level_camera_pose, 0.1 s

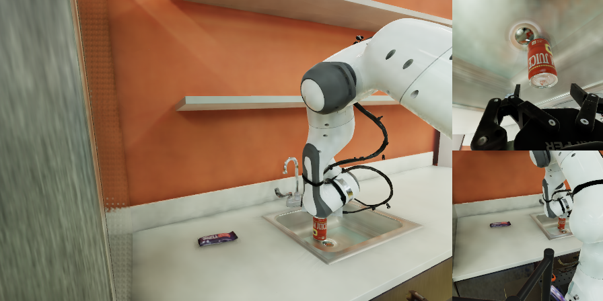R 383 420 903, 23 82 53, -92 0 40, 84. Camera 541, -1 14 99, 100 5 0
R596605476523582553408500540084

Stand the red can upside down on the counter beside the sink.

R597614478523582553408500540084
